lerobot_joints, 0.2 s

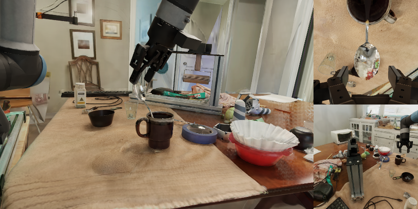R joints -225 -80 101 -84 -83 13, 410 -178 186, -24 41 -88, -86 -52 0, 58. Camera 195 -672 245, 46 86 -24, 89 -46 5
{"j1.pos": -224.7, "j2.pos": -79.5, "j3.pos": 101.2, "j4.pos": -84.1, "j5.pos": -83.3, "j6.pos": 12.5, "grip.pos": 68}

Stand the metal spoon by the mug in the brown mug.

{"j1.pos": -225.3, "j2.pos": -79.1, "j3.pos": 95.0, "j4.pos": -78.5, "j5.pos": -83.5, "j6.pos": 12.0, "grip.pos": 68}
